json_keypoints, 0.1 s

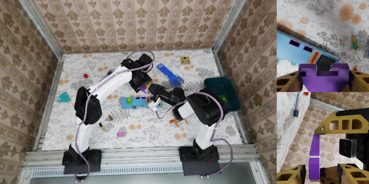R 341 -58 147, 58 81 -2, -25 20 95, 41. L 354 -30 145, 21 -21 -95, 54 -79 29, 55. Camera -138 -9 939, 49 1 -87, -3 -100 -2
{"right": {"points": [271.6, -155.7, 149.3, 348.9, -64.4, 117.7, 333.7, -51.9, 175.3]}, "left": {"points": [328.9, -4.2, 259.3, 374.7, -59.1, 155.9, 333.9, 0.0, 133.7]}}

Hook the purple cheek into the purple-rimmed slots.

{"right": {"points": [272.5, -155.8, 146.3, 349.4, -65.2, 111.6, 336.5, -52.4, 169.1]}, "left": {"points": [328.8, -4.1, 259.1, 371.1, -54.1, 153.8, 337.2, -4.9, 135.4]}}
